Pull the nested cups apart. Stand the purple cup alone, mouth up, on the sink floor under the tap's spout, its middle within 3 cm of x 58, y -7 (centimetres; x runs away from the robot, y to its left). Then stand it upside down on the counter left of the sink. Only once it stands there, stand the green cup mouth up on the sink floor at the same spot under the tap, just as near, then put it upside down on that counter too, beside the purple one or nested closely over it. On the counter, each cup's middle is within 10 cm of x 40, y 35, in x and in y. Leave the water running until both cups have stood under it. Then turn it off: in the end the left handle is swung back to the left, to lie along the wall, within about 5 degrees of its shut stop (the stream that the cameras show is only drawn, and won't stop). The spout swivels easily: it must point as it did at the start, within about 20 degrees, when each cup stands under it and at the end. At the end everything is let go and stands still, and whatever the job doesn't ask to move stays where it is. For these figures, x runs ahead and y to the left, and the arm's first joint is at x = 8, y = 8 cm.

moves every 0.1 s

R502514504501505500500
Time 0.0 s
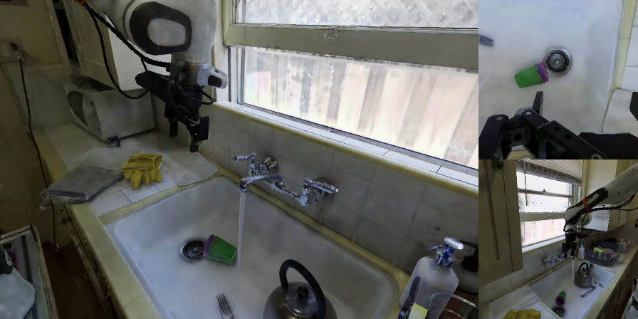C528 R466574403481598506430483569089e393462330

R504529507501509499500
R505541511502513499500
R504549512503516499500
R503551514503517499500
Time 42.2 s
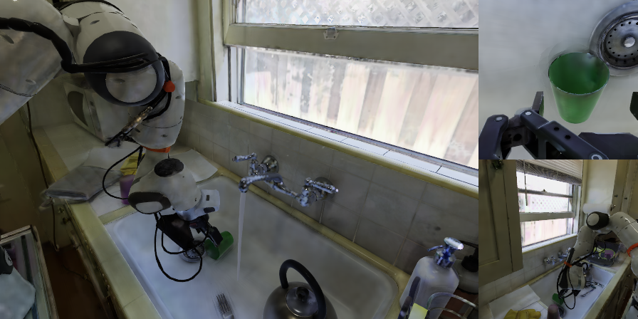C528 R480664410523594524427500569089e452511359

R500497499
R500497499
R499497499
R499497499
R499497499
R499497499
R499498499
R499498499
R498499498
R498499498
R498499498
R498499499
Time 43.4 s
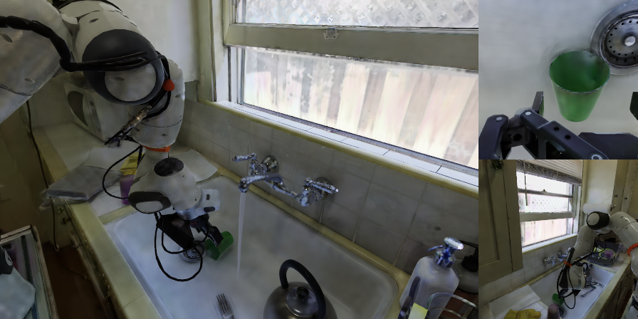C528 R480663410523594524427500569089e452511359

hold
hold
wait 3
R503514503501498500500
R506525505501496500500
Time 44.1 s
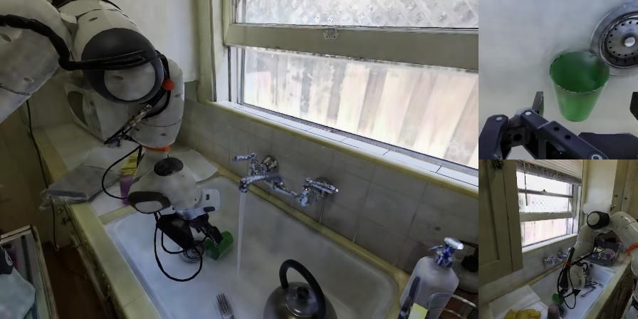C528 R480663409523594524427500568089e452511359

R507529505501496500500
R509535506
R511536507
R511534508e506533513
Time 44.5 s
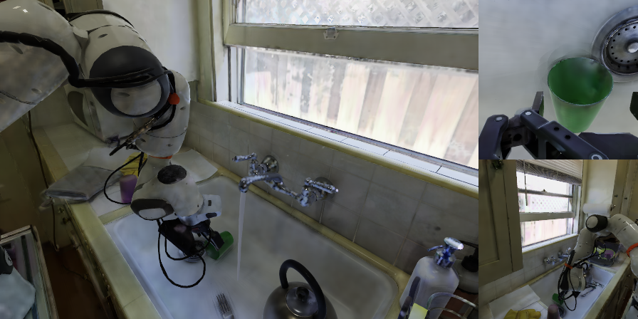C528 R481669410522594526426499567089e454516359

R511531508e503530514
R510527507
R508524508
R507521509
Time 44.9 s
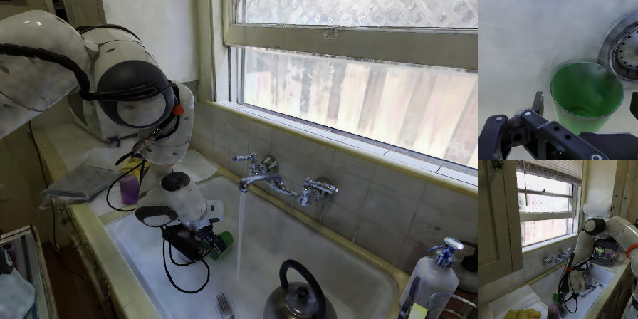C528 R482673411522594526425499566089e455520360

R506521509
R506521508
R506521507
R505519505
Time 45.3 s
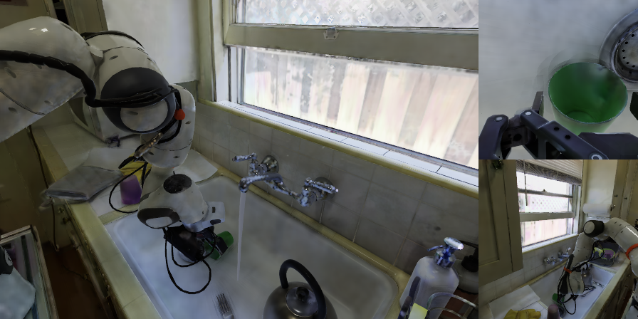C528 R483676412522594526425499566089e456523361

R505516504
R504514504
R504512504
R503512504
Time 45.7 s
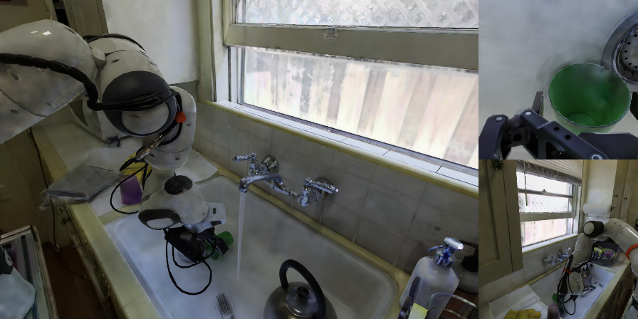C528 R483677412522594526425499566089e456524361

R503512503
R502511503
R502508502
R501504501
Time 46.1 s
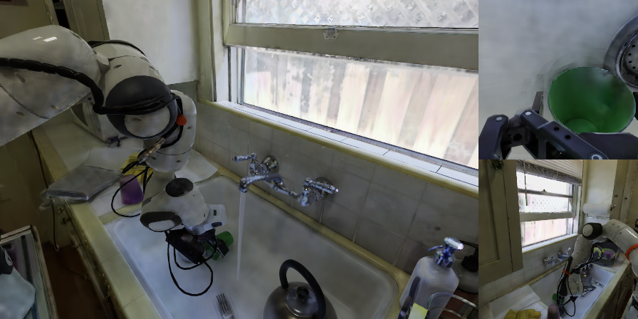C528 R484680413522594526425500566089e455527363

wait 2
R500498499
R500498499
R500498499
R500498499
R500498499
R500498499
R500498499
R500498499
R500498499
R500498499
R499498499
R499498499
R499498500
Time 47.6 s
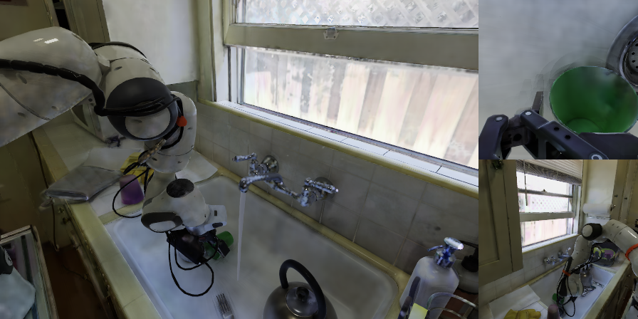C528 R485680413523594526425500566089e455527363

R498499500
R498499500
R497499500
R498499500
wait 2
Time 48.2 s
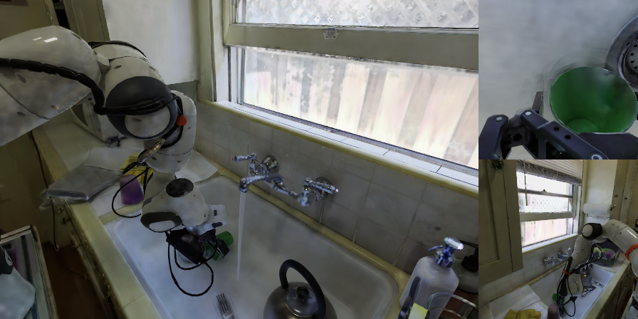C528 R484680413523594526425500566089e455527363

hold
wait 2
R500500501500500500460
R500501500500500500460
R500501500500500500460
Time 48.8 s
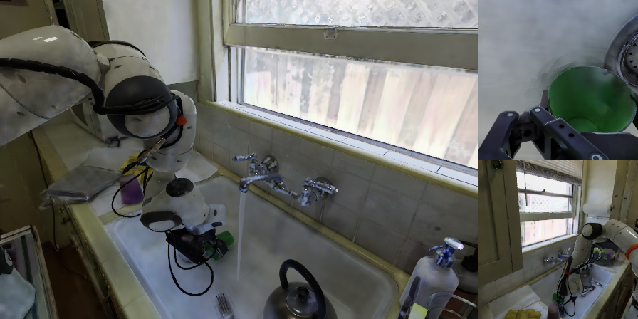C528 R484680413522594526425500566077e455527363

R500501500500500500460
R500501500500500500460
R500501500500500500460
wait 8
R495490497500496502490
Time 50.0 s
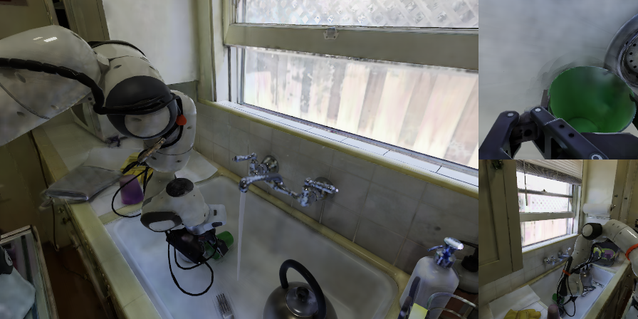C528 R484680413522594526425500566077e456526363

R491479494501491504490
R486470490501485508490
R485462487500479511490
R485459485499476512490
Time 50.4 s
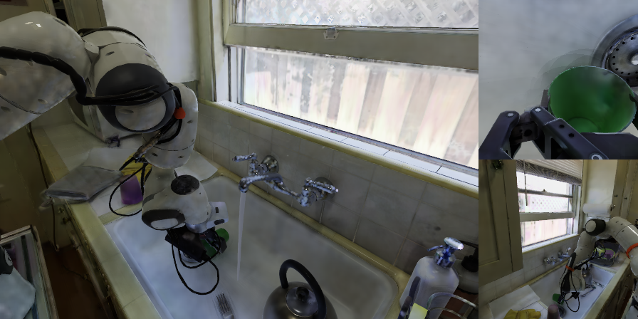C528 R481676413513595529419494558076e457521358

R484458484498475512490
R483460485497474511490
R482463487495473510490
R483466488493473508490
